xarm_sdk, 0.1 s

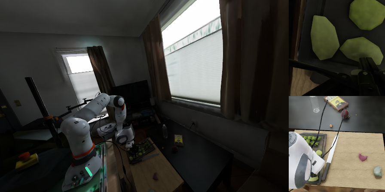R 333 141 63, 2 -12 -99, 98 22 0, 0. Camera 255 -620 885, 37 90 -22, 89 -41 -18
arm.set_servo_cartesian([333.0, 141.1, 63.3, -179.9, 6.9, 102.7])
arm.set_gripper_position(5)

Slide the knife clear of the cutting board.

arm.set_servo_cartesian([333.4, 141.1, 65.8, -179.9, 6.9, 103.0])
arm.set_gripper_position(37)
